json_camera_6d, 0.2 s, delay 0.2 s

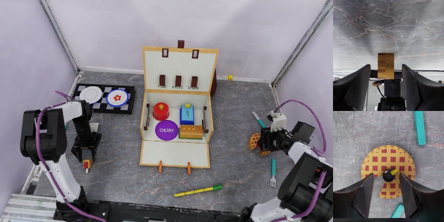R 437 133 911, -15 -19 97, 98 -17 12, 46. L -344 206 886, -1 82 57, 100 -1 3, 53. Camera 884, 2 -55 -83
{"right": {"position": [0.437, 0.133, 0.911], "rotation": [-0.147, -0.966, -0.211, 0.977, -0.175, 0.120], "gripper": 0.046}, "left": {"position": [-0.344, 0.206, 0.886], "rotation": [-0.026, -0.565, 0.824, 1.000, -0.006, 0.028], "gripper": 0.053}}

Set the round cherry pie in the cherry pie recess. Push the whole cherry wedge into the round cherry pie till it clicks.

{"right": {"position": [0.439, 0.135, 0.923], "rotation": [-0.138, -0.967, -0.213, 0.979, -0.166, 0.118], "gripper": 0.046}, "left": {"position": [-0.344, 0.212, 0.890], "rotation": [-0.028, -0.570, 0.821, 0.999, -0.003, 0.033], "gripper": 0.052}}
